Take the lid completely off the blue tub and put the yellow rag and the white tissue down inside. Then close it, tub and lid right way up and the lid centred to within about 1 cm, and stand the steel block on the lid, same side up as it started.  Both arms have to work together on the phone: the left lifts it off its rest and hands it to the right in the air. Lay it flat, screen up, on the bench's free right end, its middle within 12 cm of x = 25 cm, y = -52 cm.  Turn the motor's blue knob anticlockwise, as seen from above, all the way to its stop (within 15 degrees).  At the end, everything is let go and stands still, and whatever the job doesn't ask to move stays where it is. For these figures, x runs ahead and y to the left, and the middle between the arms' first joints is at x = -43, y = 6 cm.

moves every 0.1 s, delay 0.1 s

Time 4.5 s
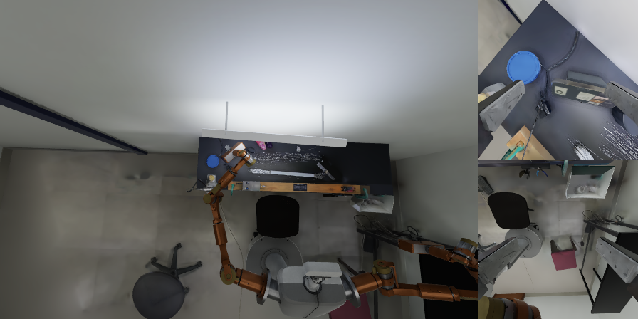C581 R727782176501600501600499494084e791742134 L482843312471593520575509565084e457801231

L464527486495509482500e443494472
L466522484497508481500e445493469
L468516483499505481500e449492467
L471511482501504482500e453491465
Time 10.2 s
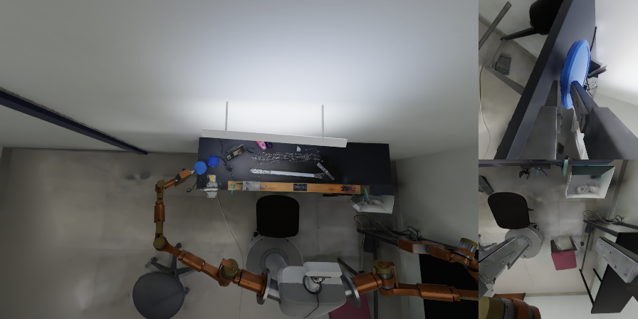C581 R727782176501600501600499494084e791742134 L423867280566560546550420533010e394791171

L497520498e502521499
L500517496
L501508498499500500517
L499503500500500500517
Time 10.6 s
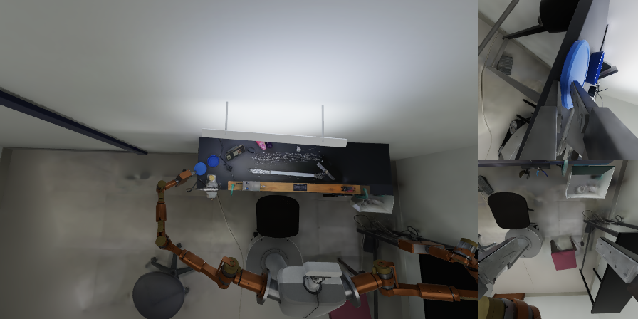C581 R727782176501600501600499494084e791742134 L422874279566560545550420533015e394797172

L499501500500500500506
Le500506497
Le500506497
L501502499
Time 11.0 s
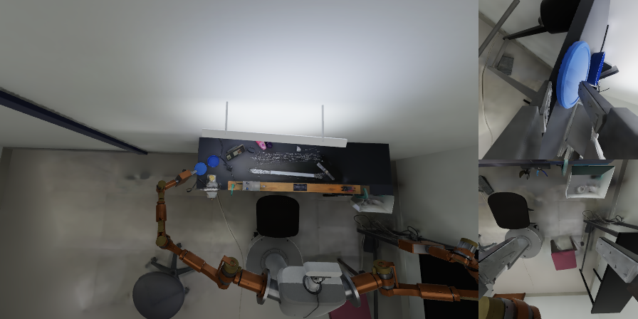C581 R727782176501600501600499494084e791742134 L422874279566560545550420533027e395798172

hold
hold
hold
hold
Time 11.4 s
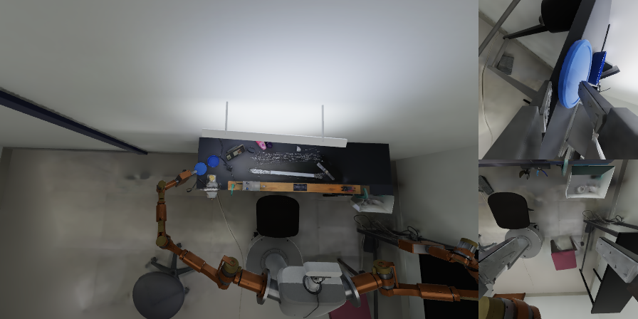C581 R727782176501600501600499494084e791742134 L422875279566560545550420533027e395798172

hold
hold
L496497497
L492493495
